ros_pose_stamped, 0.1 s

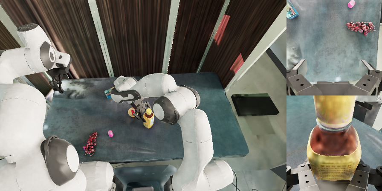R 407 -29 104, -53 -61 -60, -76 65 0, 54. L 417 412 443, 0 0 -100, -100 -2 0, 85. Camera -113 -12 1111, 57 1 -82, 2 -100 -1
right_pose: {position: {x: 0.4067, y: -0.0286, z: 0.1037}, orientation: {x: 0.373, y: -0.812, z: 0.186, w: 0.410}}
right_gripper: {position: 0.0542}
left_pose: {position: {x: 0.4168, y: 0.4119, z: 0.4425}, orientation: {x: 0.715, y: -0.699, z: 0.001, w: 0.003}}
left_gripper: {position: 0.0850}

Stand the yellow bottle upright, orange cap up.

right_pose: {position: {x: 0.4074, y: -0.0304, z: 0.1079}, orientation: {x: 0.374, y: -0.812, z: 0.185, w: 0.409}}
right_gripper: {position: 0.0139}
left_pose: {position: {x: 0.4166, y: 0.4118, z: 0.4427}, orientation: {x: 0.714, y: -0.700, z: 0.001, w: 0.003}}
